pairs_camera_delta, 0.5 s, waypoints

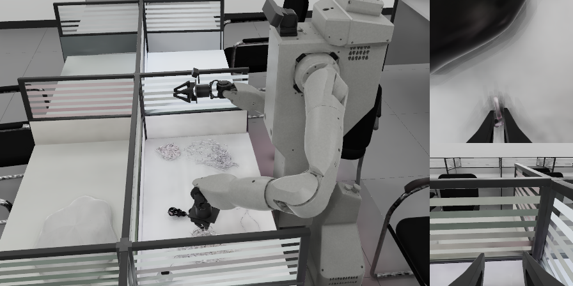R -168 -220 2064, -100 6 -2, -5 -56 83, 36. L -36 321 1790, 4 74 67, 95 18 -26, 9. Camera 1290, 0 -83 -56

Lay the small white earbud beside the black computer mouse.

R: position x=+0 y=+0 z=+0 rotation rx=+0.0 ry=+0.0 rz=-0.1 grip=-1 | L: position x=+0 y=-3 z=-3 grip=+30
